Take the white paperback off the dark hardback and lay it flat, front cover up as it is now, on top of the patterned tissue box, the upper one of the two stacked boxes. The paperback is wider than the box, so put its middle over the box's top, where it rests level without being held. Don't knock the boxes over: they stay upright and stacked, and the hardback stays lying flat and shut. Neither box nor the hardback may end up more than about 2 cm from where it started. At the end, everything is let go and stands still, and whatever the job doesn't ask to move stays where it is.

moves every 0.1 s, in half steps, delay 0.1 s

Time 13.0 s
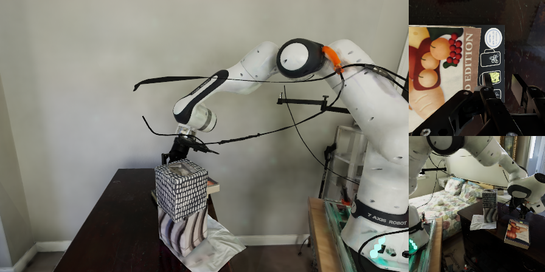C516 R470607452467587464421453461039e573487417

R600488538495502534540
R589490529498502531540
R590488531498504531531
R592486534498504534522
R585486527497504530513
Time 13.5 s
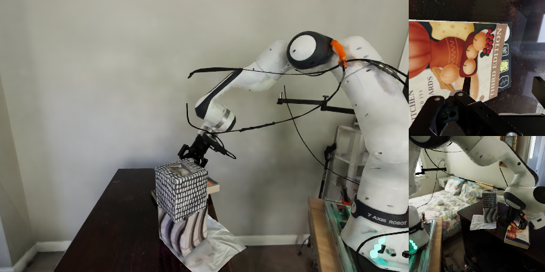C516 R482605460450576459430436467080e584483424

R591486529495502531500
R593484528494502532500
R584486523495502531500
R586496526492502533500
R586504526492502536500
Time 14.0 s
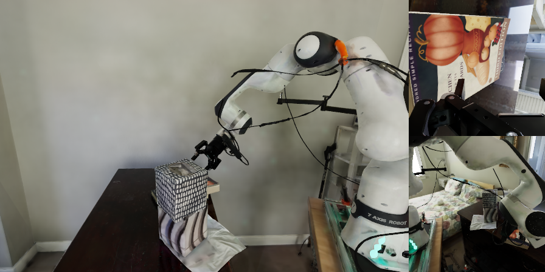C516 R496603469433561457445421475089e595482431

R567512517494502529500
R564536520495502526500
R556552516495502521500
R548560514495502521500
R537552513496500515500
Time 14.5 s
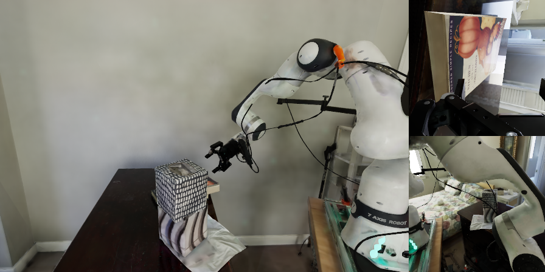C516 R508604475422545456460411481089e603485438

R527550513500500513500
R518548511500500510500
R513546508500500507500
R512544506
R514540505501500504500
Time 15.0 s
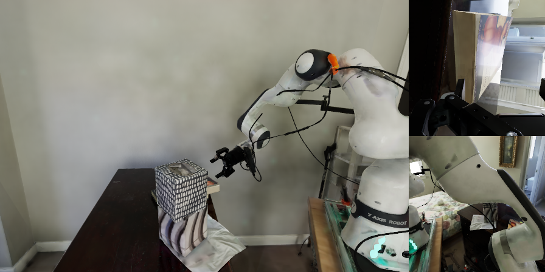C516 R513611478419537456466407484089e606492444

R514536505
R515534504502498503500
R514534502502498503500
R516534501502498503500
R514530499
